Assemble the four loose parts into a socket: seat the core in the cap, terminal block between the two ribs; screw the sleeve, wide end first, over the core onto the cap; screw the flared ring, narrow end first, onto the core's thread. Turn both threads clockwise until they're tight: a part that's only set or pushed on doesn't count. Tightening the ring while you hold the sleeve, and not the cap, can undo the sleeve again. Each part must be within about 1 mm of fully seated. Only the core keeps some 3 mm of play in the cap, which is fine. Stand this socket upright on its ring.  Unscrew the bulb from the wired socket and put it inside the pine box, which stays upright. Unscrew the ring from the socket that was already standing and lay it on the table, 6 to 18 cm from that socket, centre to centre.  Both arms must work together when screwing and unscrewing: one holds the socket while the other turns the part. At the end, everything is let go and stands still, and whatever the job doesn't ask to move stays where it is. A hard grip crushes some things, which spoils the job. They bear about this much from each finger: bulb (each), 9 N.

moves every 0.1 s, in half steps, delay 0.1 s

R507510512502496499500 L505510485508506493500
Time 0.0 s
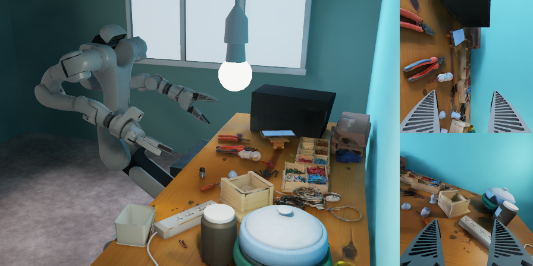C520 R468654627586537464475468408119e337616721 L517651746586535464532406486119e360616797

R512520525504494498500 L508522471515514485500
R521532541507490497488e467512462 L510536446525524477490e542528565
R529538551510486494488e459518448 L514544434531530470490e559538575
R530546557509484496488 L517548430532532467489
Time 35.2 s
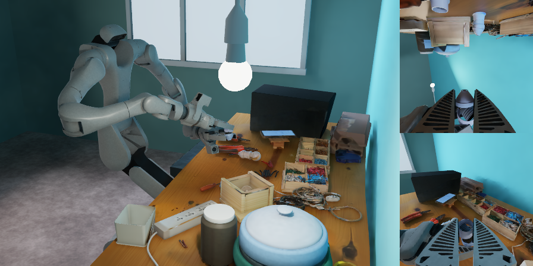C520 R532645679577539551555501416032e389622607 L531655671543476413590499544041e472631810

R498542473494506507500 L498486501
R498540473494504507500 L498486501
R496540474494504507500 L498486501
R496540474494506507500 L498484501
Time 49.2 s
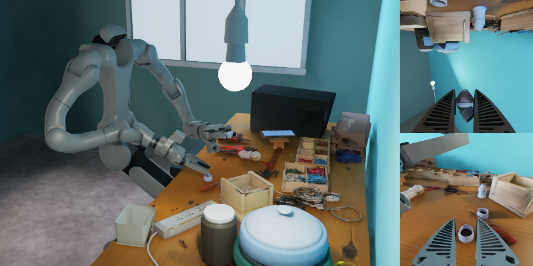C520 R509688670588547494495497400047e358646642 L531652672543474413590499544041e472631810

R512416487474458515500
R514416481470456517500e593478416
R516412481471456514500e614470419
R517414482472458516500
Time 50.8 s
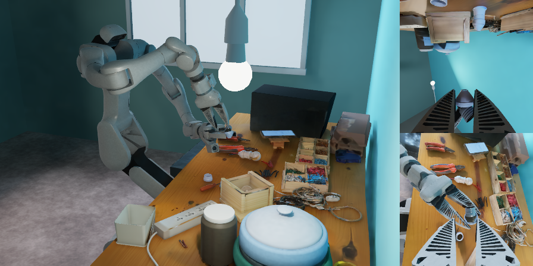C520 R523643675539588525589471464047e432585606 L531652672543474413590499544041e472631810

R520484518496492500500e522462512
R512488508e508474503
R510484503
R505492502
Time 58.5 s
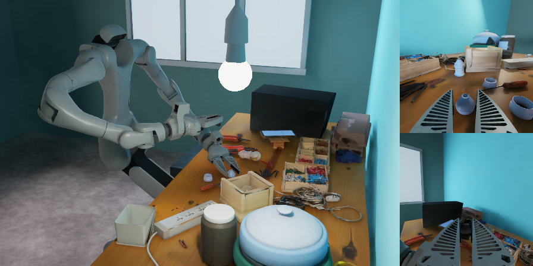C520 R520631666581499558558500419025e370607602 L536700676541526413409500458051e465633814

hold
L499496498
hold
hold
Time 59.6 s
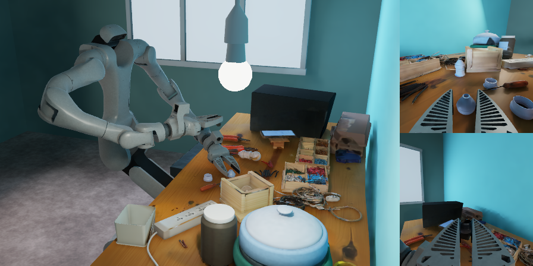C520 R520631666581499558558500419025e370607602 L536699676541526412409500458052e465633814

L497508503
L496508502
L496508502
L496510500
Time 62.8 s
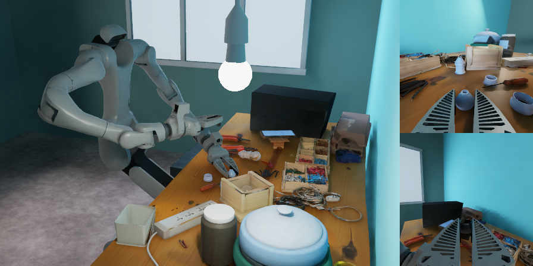C520 R520631666581499558558500419025e370607602 L536701677541526413409500458041e464633814

L501500502500500500486
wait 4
L500472500503502492490
L500444500507504484490
L499434498515510457490
L497438497521514435490
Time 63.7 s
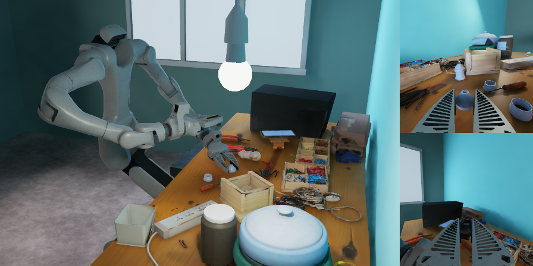C520 R520631666581499558558500419025e370607602 L536693677542525413409517462041e466630817

L497434493523516424490
L500434489523516419490
L500438489522516417490
L500438489522516417490
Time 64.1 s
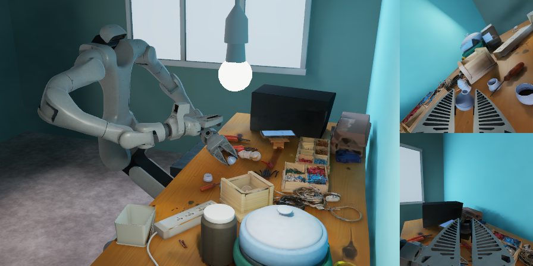C520 R520631666581499558558500419025e370607602 L535683676543518412428565478041e468626819

L501438491523516419490
L504440494522514417490
L506444493522510415490e503494503
L503448492520506416490e497502499
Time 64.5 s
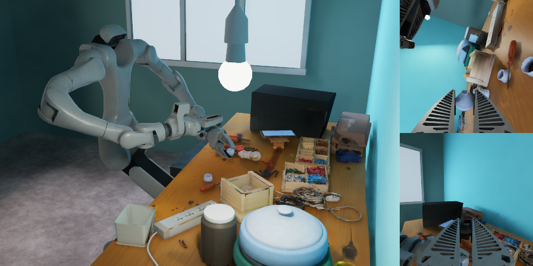C520 R520631666581499558558500419025e370607602 L534672674540508409479598499041e471622820

L498454490516500418490
L498456490515498416490
L500454489513496417490
L503456490513496415490
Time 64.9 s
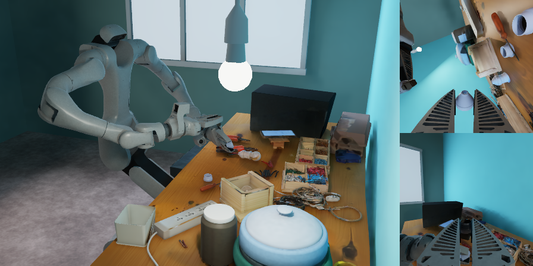C520 R520631666581499558558500419025e370607602 L532664672539496408541590513041e470624819

L503454490512494413490
L504454490510494414490
L503454490510494414490
L503454490510494414490
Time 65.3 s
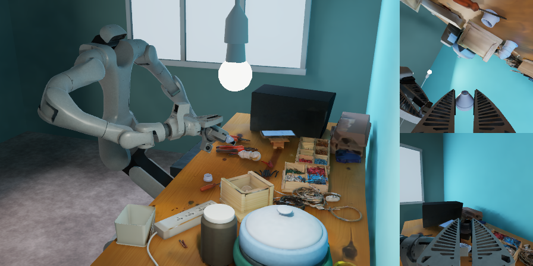C520 R520631666581499558558500419025e370607602 L530656670533481407589538523041e471629813

L505460491508496430490
L504466494506496446490
L505476496501498471490
L506484498497500493490
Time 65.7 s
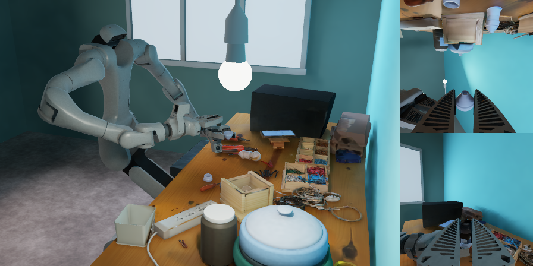C520 R520631666581499558558500419025e370607602 L530652669526475407596502527041e473632809

L499490498
L499490498
L499490498
L499490498
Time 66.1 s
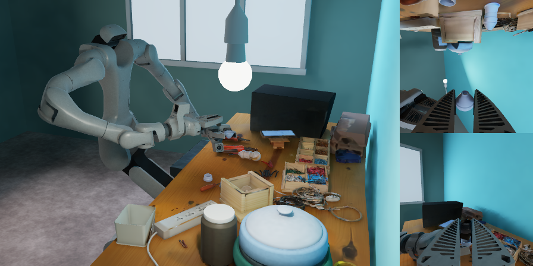C520 R520631666581499558558500419025e370607602 L531651669526474407596500527041e473632808

L499492498
L499496498
hold
hold
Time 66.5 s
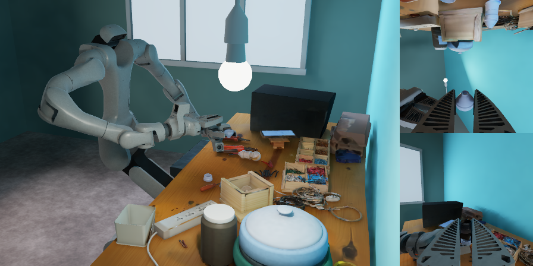C520 R520631666581499558558500419025e370608602 L531651669525474407596500526041e473632808

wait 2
R509502505500492500500
R518506512500484500500
R535502518500474500500
R545502525499466498500
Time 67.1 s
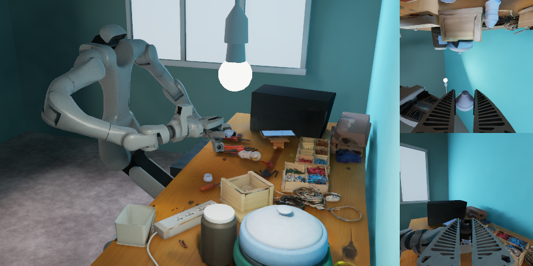C520 R521634668576501565565501424025e375612603 L531651669525474407596500526041e473632808

R551500524499466498500
R550502527499468498500
R535506518501480497500e579542530
R521506509501492497500e540528523
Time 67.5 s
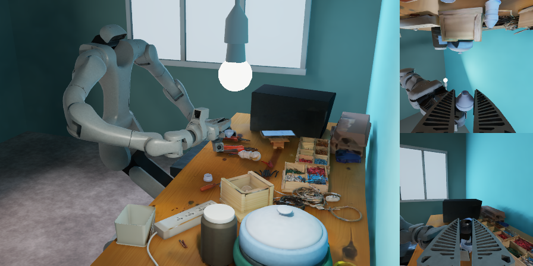C520 R529636673559501581581500441025e393623607 L531651669525474407596500526041e473632808

R507512506
R500514504
R498508501
R498504501
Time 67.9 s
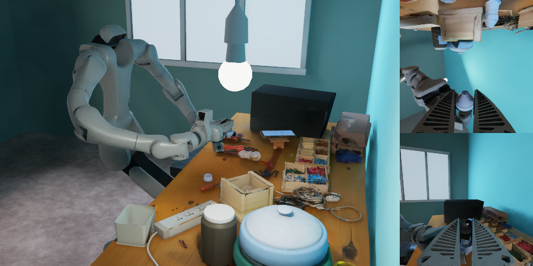C520 R530637674557500582582501443025e397626610 L531651669525474407596500526041e473632808

hold
hold
R499506503
R501508502
R500514500
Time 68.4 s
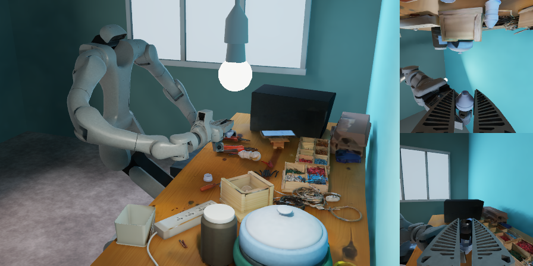C520 R531638674557500582582500443025e398626610 L531651669525474407596500526041e473632808

R498518501
R499520503
R499520503
R499516503
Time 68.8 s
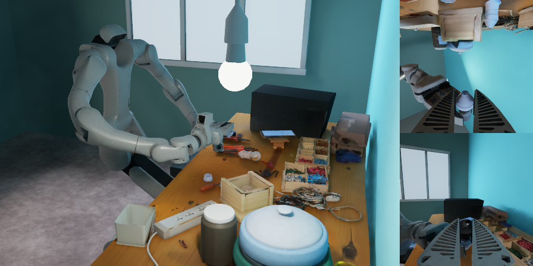C520 R531641674557500582582500443025e398628611 L531651669525474407596500526041e473632808

R499512503
R498508501
R498508501
R498506501
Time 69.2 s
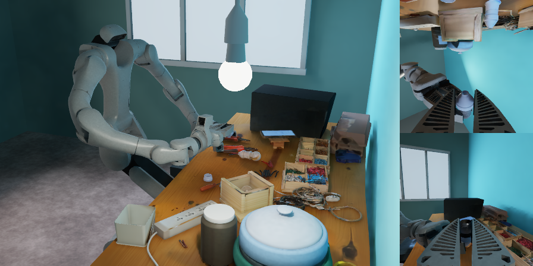C520 R531643674557500582582500443025e398628612 L531651669525474407596500526041e473632808

R499504503
hold
hold
hold
hold
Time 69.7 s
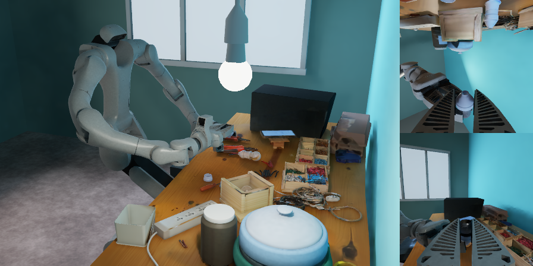C520 R531643674557500582582500443025e398629612 L531651669525474407596500526041e473632808

R500500500500500500515
R500500500500500500515
R500500500500500500509
hold
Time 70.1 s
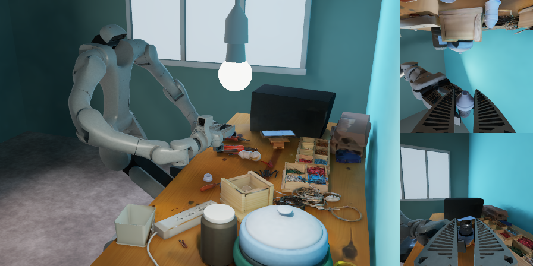C520 R531643674557500582582500443038e398628612 L531651669525474407596500526041e473632808

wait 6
R490494487
R480490473
R470492458496502502500
R463496452493502503500 L500502500
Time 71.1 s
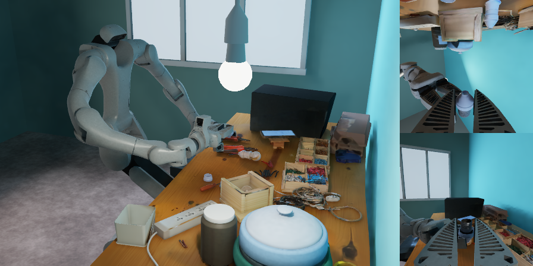C520 R528643671557501582582500443038e396627610 L531651669525474407596500526041e473632808

R460528460485504511506
R457556470477508518506 L500502500
R454574478474508521506 L500504504500504500490
R453582480472506522500e448466484 L499506509500508500490
